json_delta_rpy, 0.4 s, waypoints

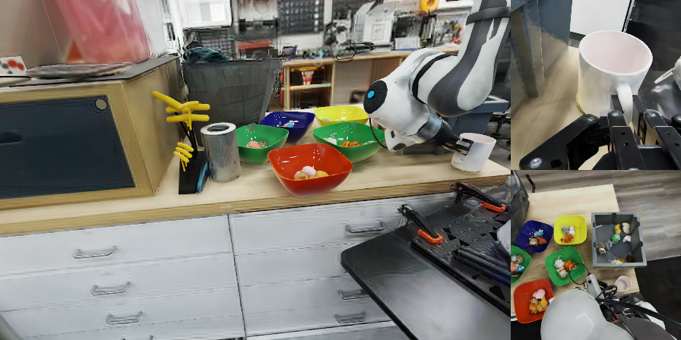R 267 -171 76, -15 -84 -51, -99 11 10, 14. Camera -98 578 398, 82 -33 -47, -41 -91 -7

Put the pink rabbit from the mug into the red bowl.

{"arm": {"position": {"x": 2.6, "y": 0.7, "z": -9.1}, "rotation": {"roll": -2.7, "pitch": 0.2, "yaw": 0.8}, "grip": 0.00}}
